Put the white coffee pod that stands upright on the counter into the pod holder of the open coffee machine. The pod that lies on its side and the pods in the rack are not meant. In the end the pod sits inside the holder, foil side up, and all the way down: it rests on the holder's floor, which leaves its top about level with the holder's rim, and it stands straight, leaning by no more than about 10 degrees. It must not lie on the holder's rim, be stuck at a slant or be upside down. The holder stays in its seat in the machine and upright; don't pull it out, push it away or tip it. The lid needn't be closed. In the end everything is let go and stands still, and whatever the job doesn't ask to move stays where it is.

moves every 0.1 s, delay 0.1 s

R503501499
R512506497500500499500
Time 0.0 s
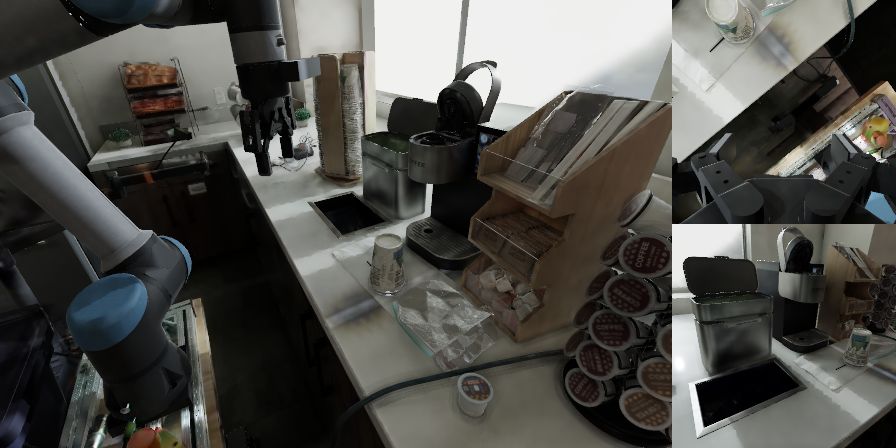C530 R469549384500600499472499404085

R527512494501499497500
R544521489501499496500
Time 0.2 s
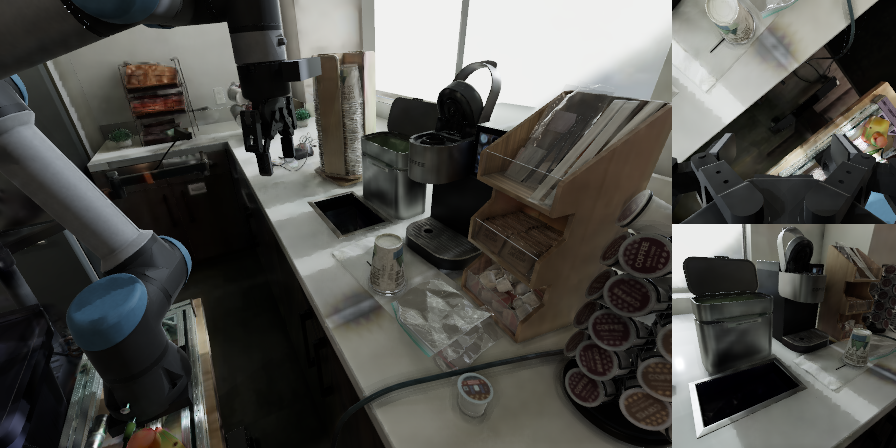C530 R470549384500600499472499404085

R561531483502499494500
R575540475502499492500
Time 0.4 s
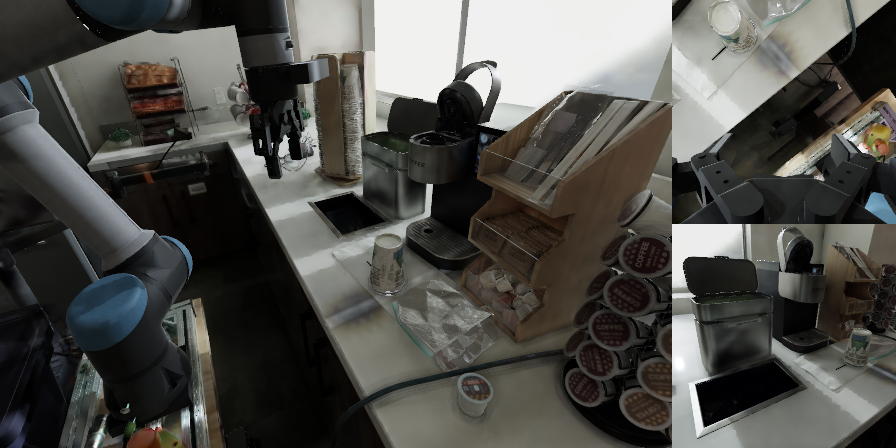C530 R474551383502600499472500404085

R586550467502498491500
R594558458502498489500
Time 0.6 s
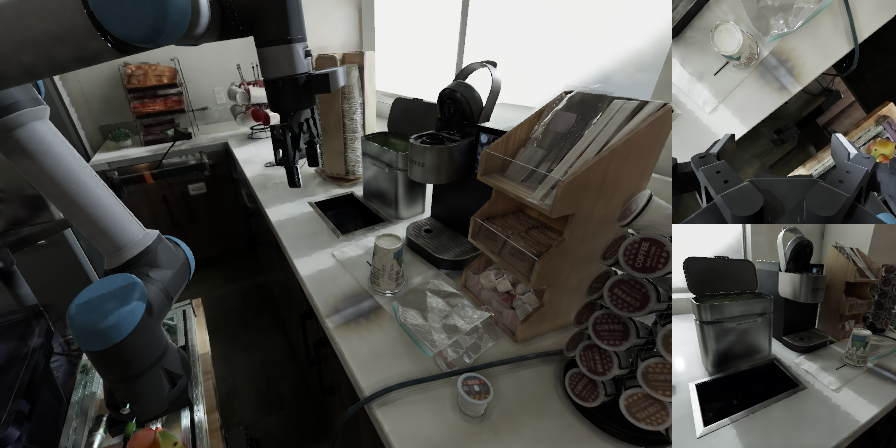C530 R483555380506600500473501404085

R597565449501498488500
R596571441500497487500
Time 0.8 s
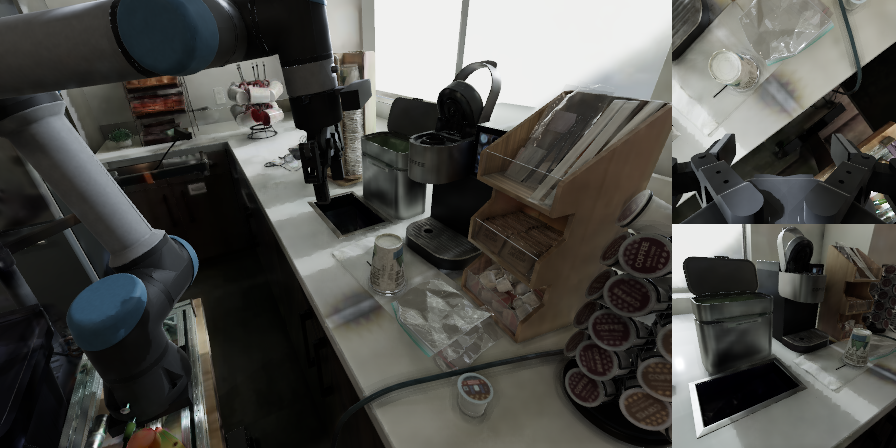C530 R494561376510599501474503404085

R572557452500498490500
R568560446499498490500
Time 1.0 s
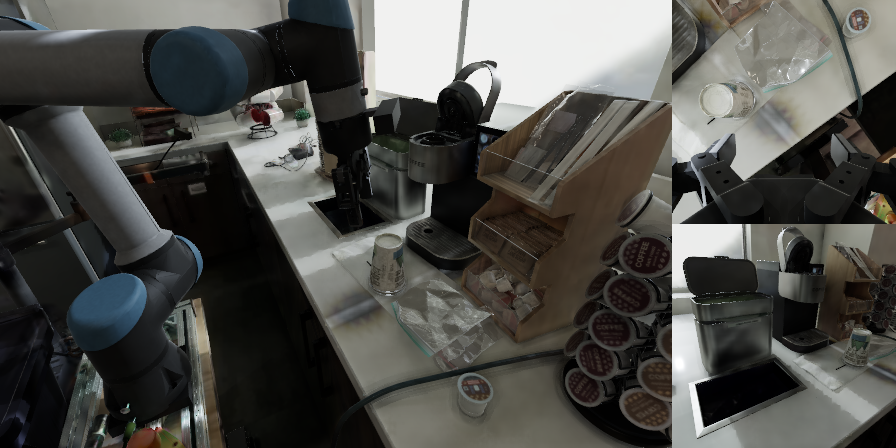C530 R506569369516599501475505403085

R563563441498498490500
R562569433497498489500
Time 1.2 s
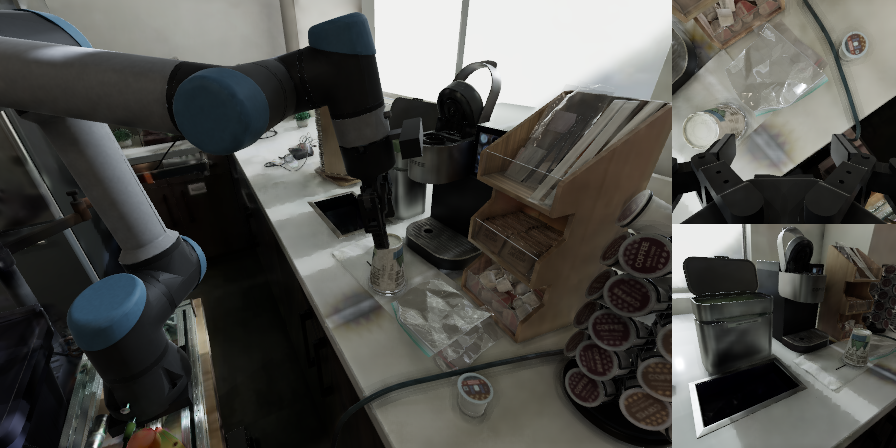C530 R515575363520598501476506403085

R559573427496497488500
R552574424495497488500
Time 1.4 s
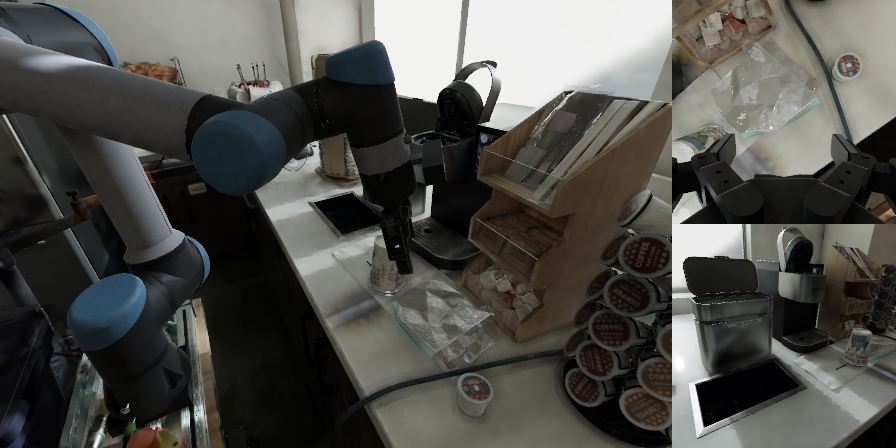C530 R523583355525597500477505403085

R542571426495497488500
R533566430494498489500
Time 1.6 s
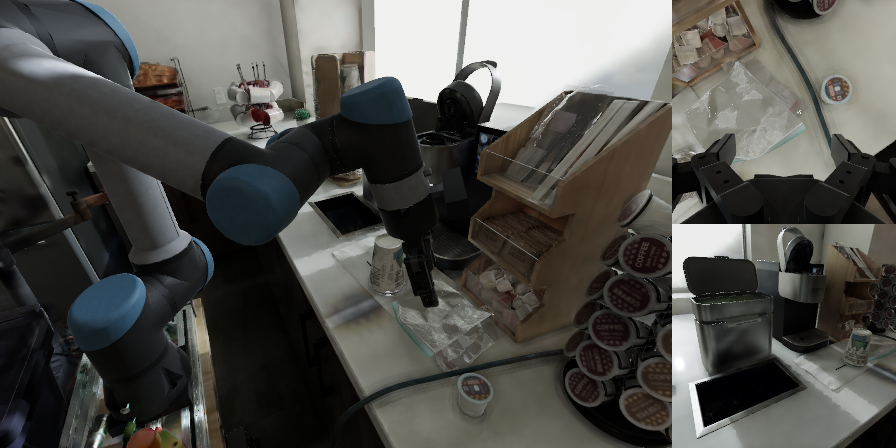C530 R530591346530595498479505402085

R524559437495498490500
R516550446495498492500
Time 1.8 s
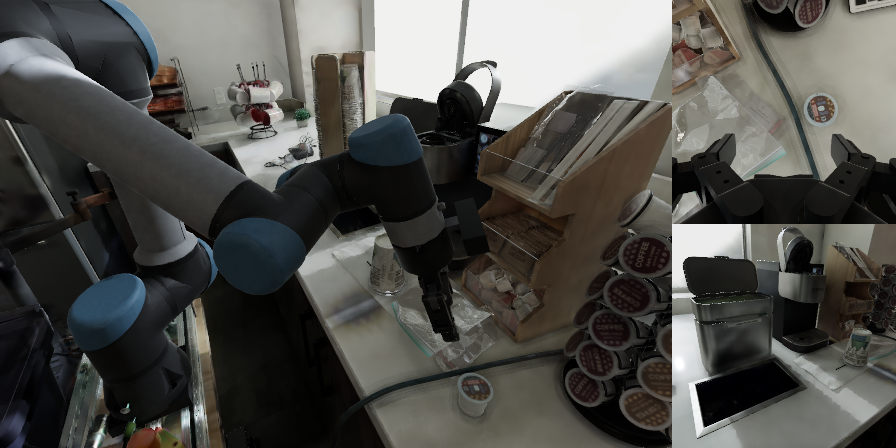C530 R534599337535594496480503402085

R510541456496499494500
R505531468497499496500
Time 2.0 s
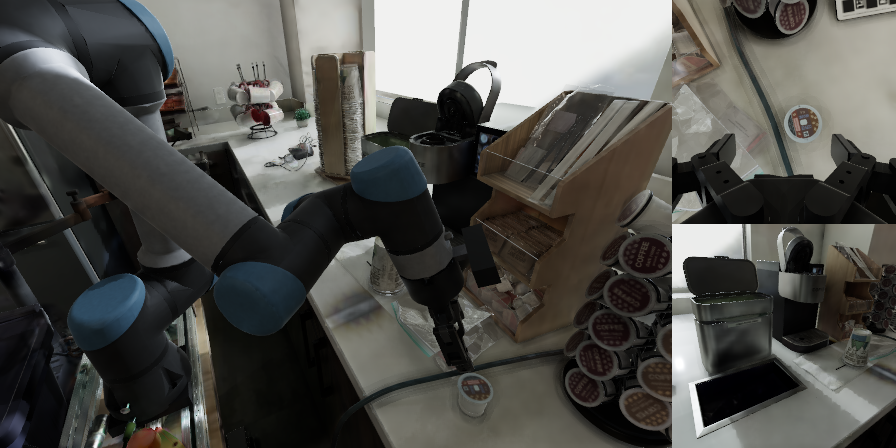C530 R537605330539592494481502402085

R501521480498500498500
R499514489
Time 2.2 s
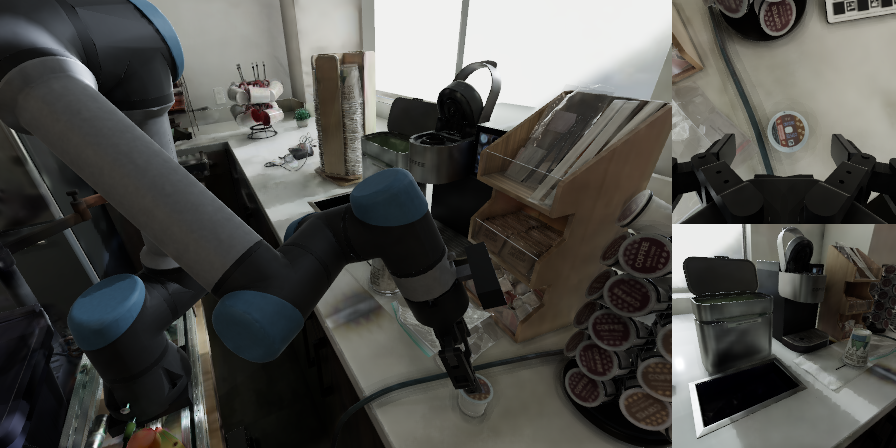C530 R538608326541591493481501402085

R498509495
R498506498
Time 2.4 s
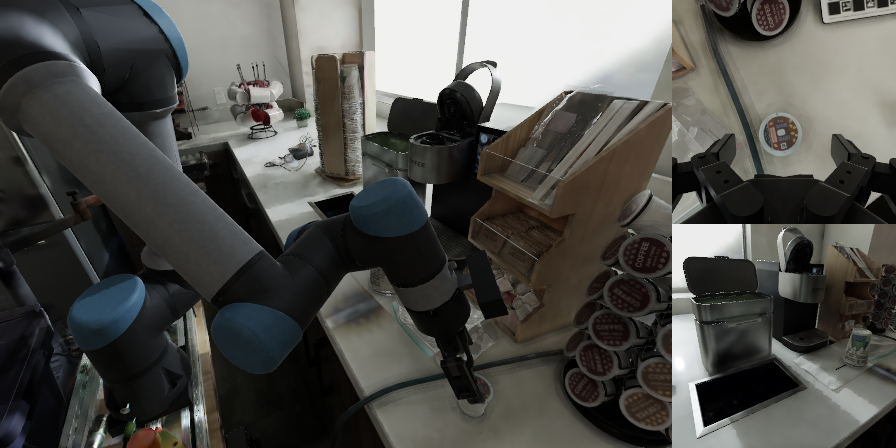C530 R538610324542591492481500402085

R498505499
R498504500
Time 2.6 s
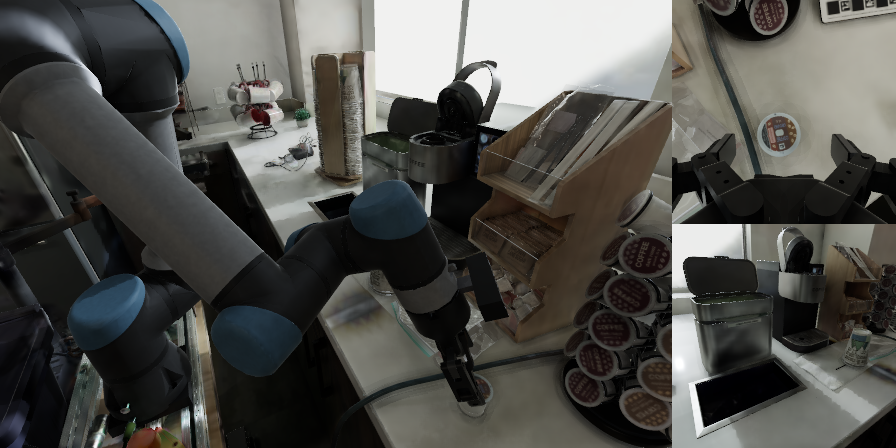C530 R538610324542590492481500402085

R498503500
R499502500
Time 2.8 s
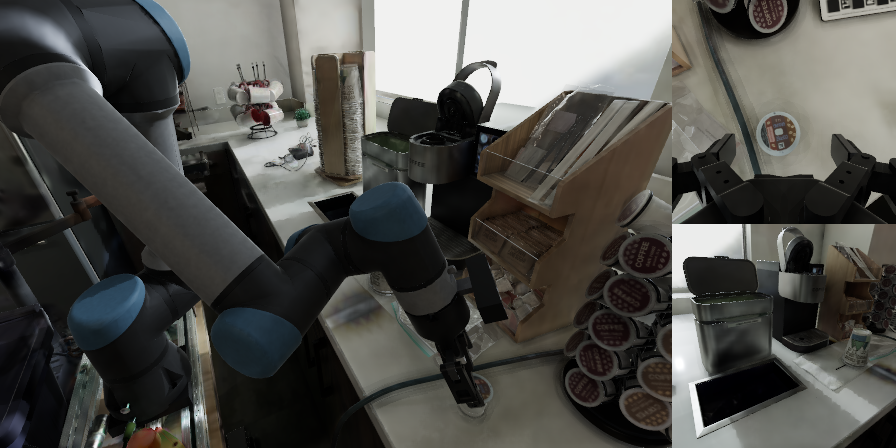C530 R538611324542591492481500402085

hold
hold
